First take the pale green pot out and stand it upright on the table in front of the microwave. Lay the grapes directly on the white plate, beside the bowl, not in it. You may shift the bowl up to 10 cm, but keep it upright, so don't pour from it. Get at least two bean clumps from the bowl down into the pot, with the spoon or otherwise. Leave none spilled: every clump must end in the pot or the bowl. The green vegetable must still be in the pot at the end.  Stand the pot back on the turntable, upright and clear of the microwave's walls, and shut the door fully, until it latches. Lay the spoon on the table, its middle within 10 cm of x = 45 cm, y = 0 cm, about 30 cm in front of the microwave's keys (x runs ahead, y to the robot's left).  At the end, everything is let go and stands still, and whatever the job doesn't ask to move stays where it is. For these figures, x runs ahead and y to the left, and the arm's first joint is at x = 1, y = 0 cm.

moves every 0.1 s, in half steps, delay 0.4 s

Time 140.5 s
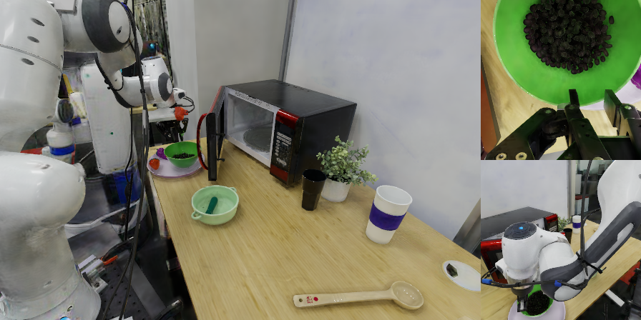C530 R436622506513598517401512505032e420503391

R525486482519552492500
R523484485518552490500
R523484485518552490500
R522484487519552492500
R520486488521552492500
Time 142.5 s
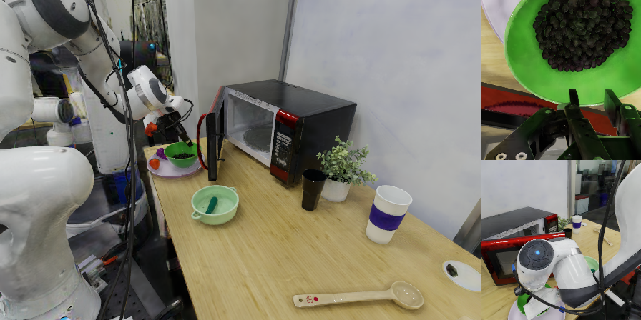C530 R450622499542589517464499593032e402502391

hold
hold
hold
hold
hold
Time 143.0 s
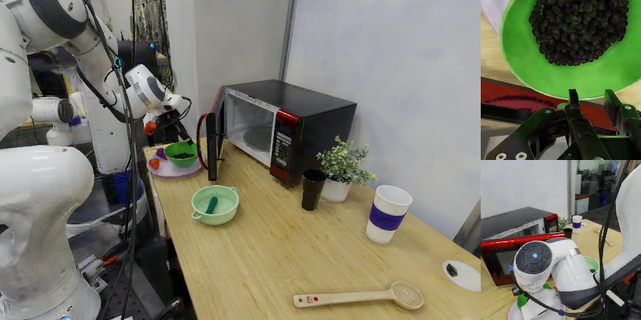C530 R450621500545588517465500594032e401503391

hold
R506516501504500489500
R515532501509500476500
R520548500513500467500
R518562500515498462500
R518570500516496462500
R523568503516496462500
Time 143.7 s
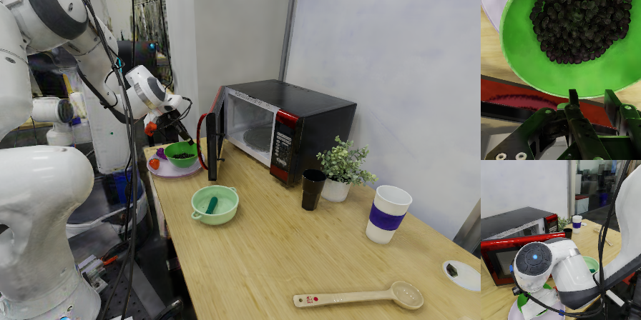C530 R451621500548586517466500594032e399504391

R515558503513496473500
R505550503509496484500
R493544504505496495500
R489538504
R484534503501498506500
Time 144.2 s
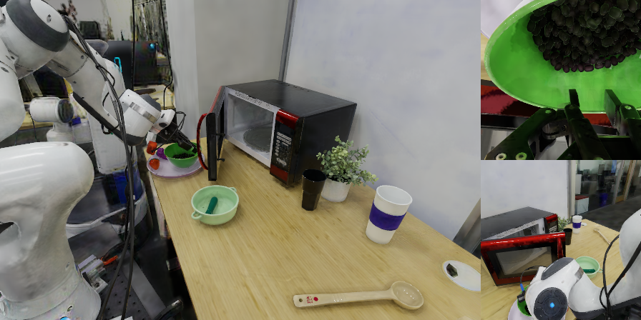C530 R455631499567571523467501594032e386515396

R482532500499498513500
R475532497493498526500
R470534494490498541500
R469528490484498552500
R469516490483498557500
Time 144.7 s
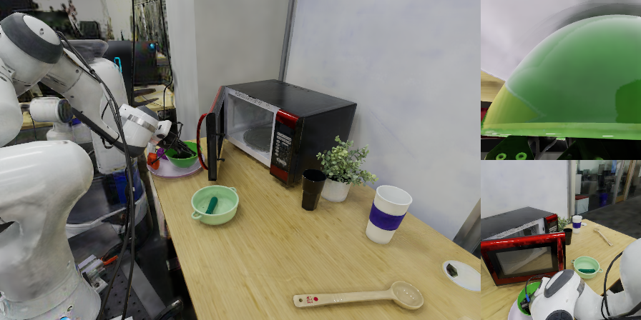C530 R455638499571567524466502594032e381522398

R471512490487498546500
R469508488487498544500
R462510485485496544500
R462510485485496538500
R464504485485496536500
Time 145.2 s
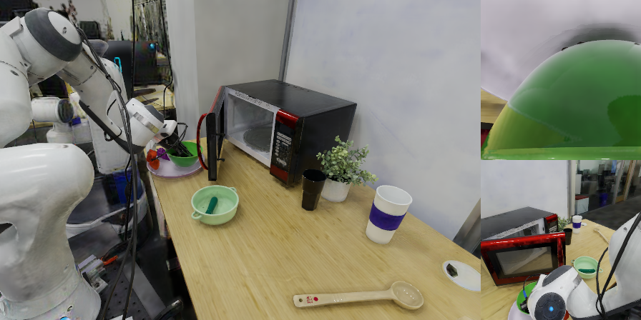C530 R452642499560578520467501594032e390519399

R464502483487498535500
R466502485488498531500
R471500488493498524500
R478498490495496515500
R480498490496496511500
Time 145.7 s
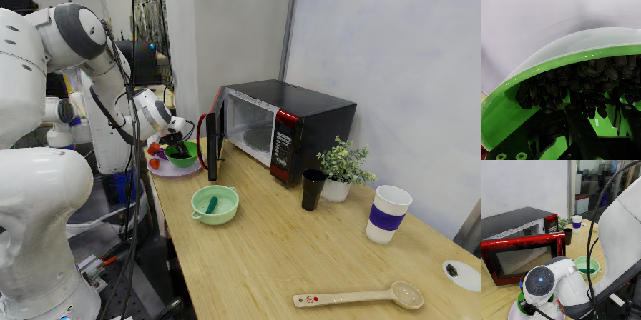C530 R449643498541590514466500594032e404513399

R480496492496496509500
R482496492496498509500
R486496491498498509500
R492496493499498506500
R499496494
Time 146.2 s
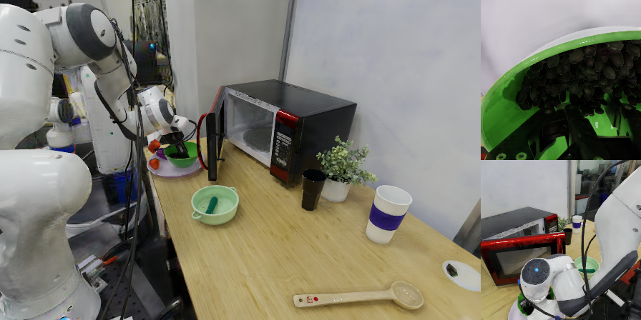C530 R448644497533594512466500594032e409512398

R503498493
R501498494
R501500496
hold
hold
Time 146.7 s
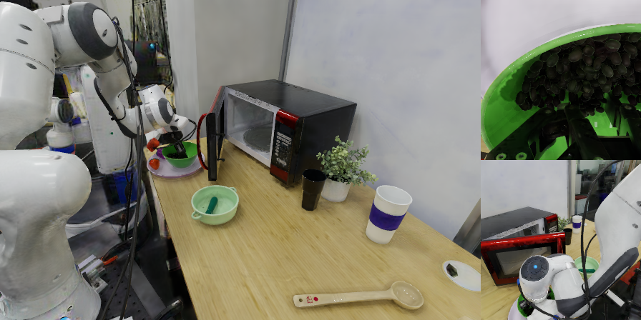C530 R445644497529595511465500594032e410511398

hold
hold
hold
hold
hold
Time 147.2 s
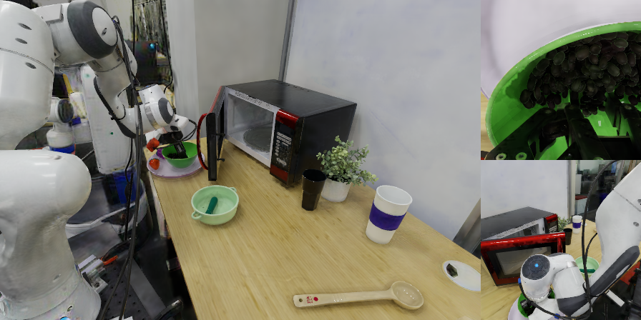C530 R445643495529595510465500594032e410510397

hold
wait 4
R502500502500500498468
R502500502500500498468
R502500502500500498471
R502500502500500498478
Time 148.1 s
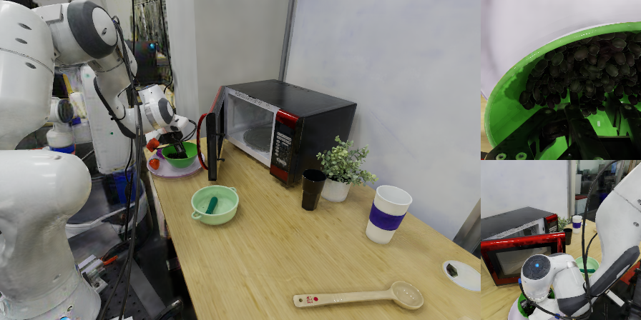C530 R445643496529595511465500594032e410510397

R500500502500500498478
R500500502500500498478
hold
hold
hold
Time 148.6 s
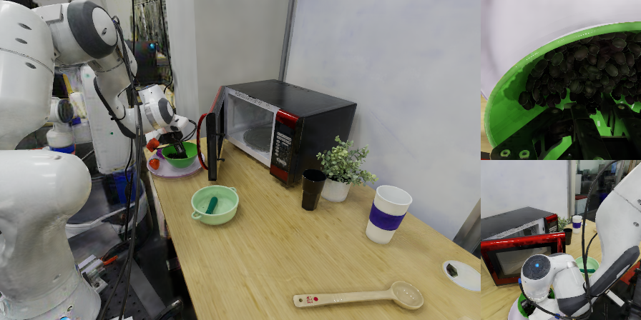C530 R445643496529595511465500594022e410510397

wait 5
R502474500
R502446500
R502416489498502502490
R501390477497502505490
R503374454494500511490
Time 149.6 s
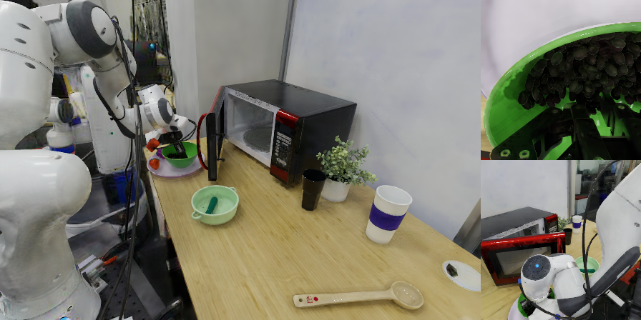C530 R445643496529595511465500594022e410510397

R504368430492498518490
R500402431492496518490
R492438444495496515490
R485472460497496513490
R480494472496496511490
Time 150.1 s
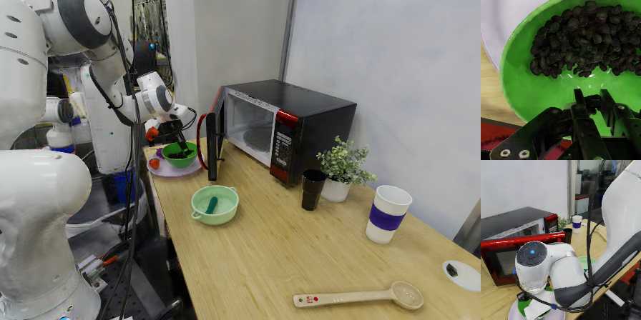C530 R446632497530595511467500594022e410505393

R481502477496496509490
R484500483498496509490
R491494488499498506490
R496490491
R499490494
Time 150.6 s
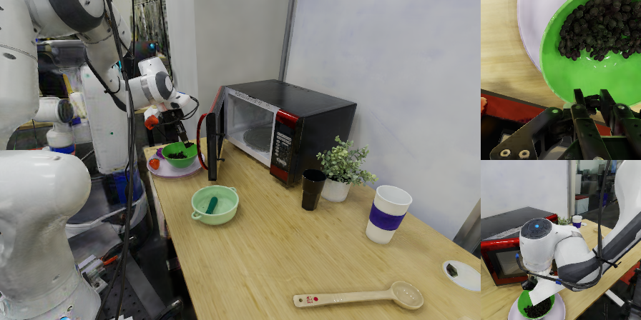C530 R448620490526596509467501594022e413496385

R497494496
hold
hold
R500504502
R503504504
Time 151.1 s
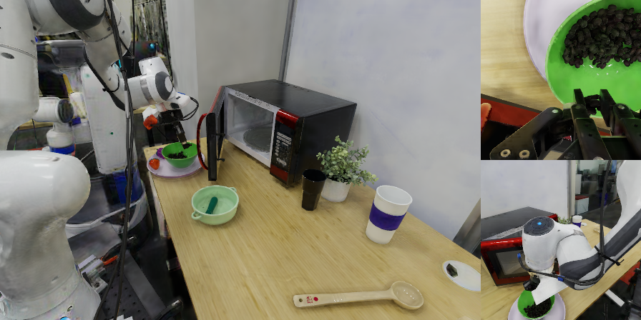C530 R447620488523597508465500594022e414495384

R503502504
R503502504
R503502504
R503502504
R503502504
R502488479
R500472453500502500490
R499458427
R499454427500504500490
R500454414502504502490
R502458403
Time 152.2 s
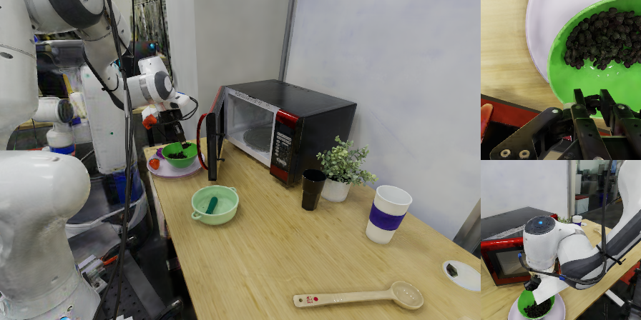C530 R446620487522597508465500594022e414494382

R506464392503502504490
R505470409
R509478408507500505490
R513486407509498506490
R520494400510498508490
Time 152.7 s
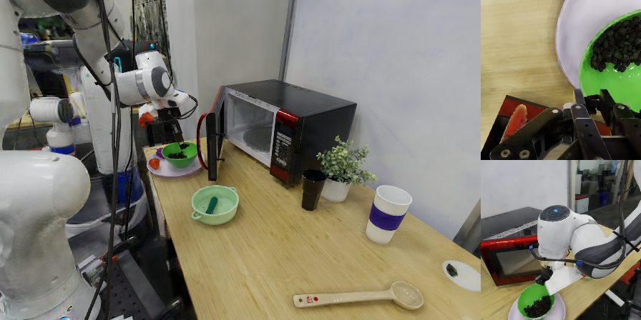C530 R446615477520598507468500595022e415488374

R519494414509498506490
R525496415508498507490
R527500417508498509490
R535504413508500511490
R530504428508500509490
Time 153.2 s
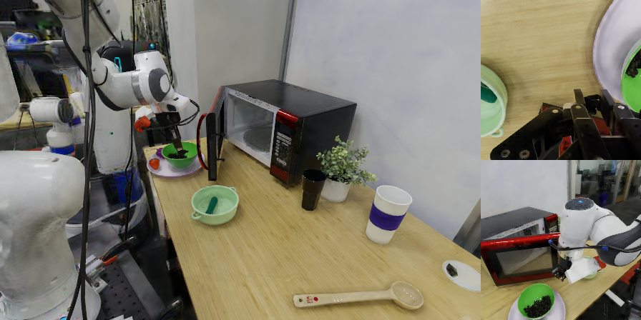C530 R448613461516598507470498595022e417481362

R539506434508502509490
R546508439506502507490
R558512437504502507490
R550510448503502505490
R560512457503504505490
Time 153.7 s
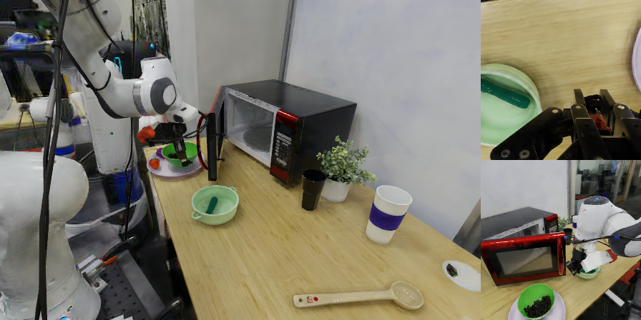C530 R455615445511599509472495596022e420478353

R566514462501504504490
R576518464500506502490
R570518471
R574526474496506501490
R579532479494506501490
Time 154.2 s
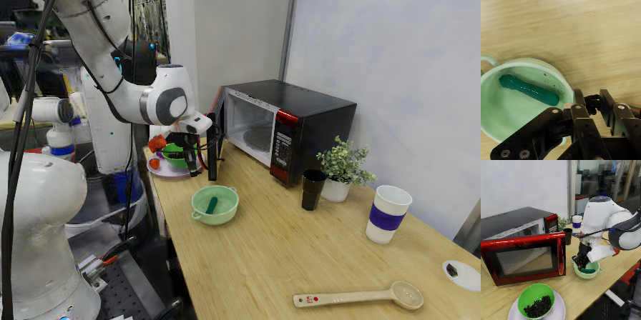C530 R464618434506600508475494597022e422477350

R590536479494508501490
R581532485494506499490
R575546488492506502490
R564552493493508504490
R556556494493508506490
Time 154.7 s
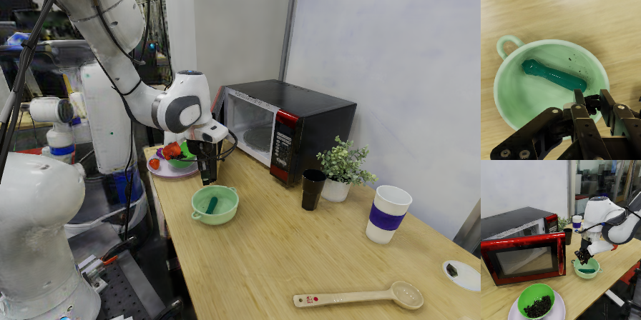C530 R474621427504600506480495598022e424478351

R548554496493506506490
R539544500495504505490
R526538507
R517532511
R511528512
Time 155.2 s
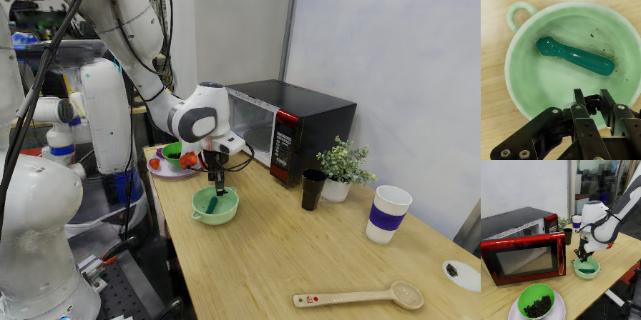C530 R487630422502600502486498599022e428482361

R509526512
R511524512
R513524512
R515524511
R517520511
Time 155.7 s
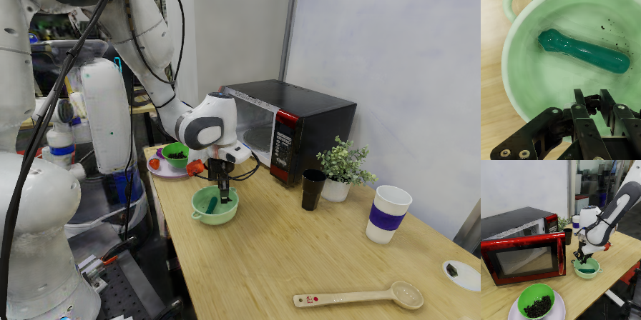C530 R489636422500600500488500599022e431486367

R517514511
R515508511
R515506511
R515504513
R512504510
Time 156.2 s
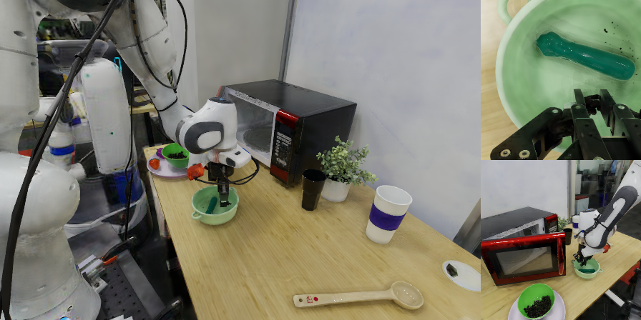C530 R489639421498600499488501599022e432488370

R508504507
R505502503
hold
hold
hold
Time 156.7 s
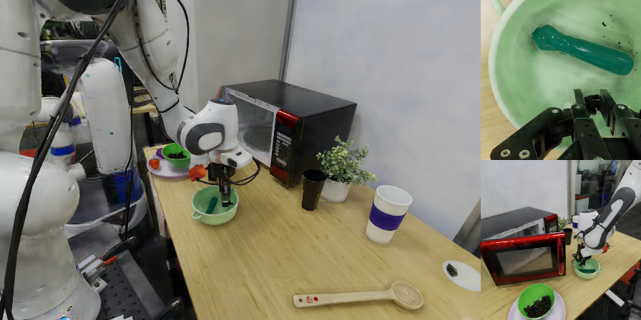C530 R490640423500600500488500599022e433489370

hold
R498498498500500500517
R498498498500500500517
R498498498500500500517
R498498498500500500509
hold
